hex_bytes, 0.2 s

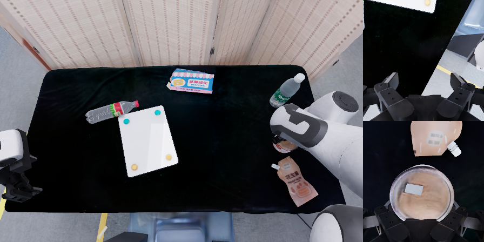R 419 781 254, -2 100 2, -92 -1 -40, 81. L -411 550 73, 1 100 -3, 44 -3 -90, 85. Camera 859, -1 92 39, 100 1 0

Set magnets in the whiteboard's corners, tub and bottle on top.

75694C8047F87FB7E183B800800800800800800003
